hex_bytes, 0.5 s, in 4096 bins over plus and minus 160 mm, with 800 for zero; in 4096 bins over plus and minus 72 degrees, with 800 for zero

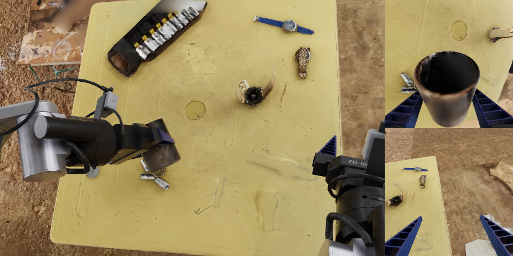R 158 691 181, 19 57 80, 97 2 -25, 103. L -247 763 223, 41 89 22, 87 -45 19, 75. Camera 857, -21 93 32, 98 22 0

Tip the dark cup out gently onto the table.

80080080080080080000095A8057E67C791D92B701
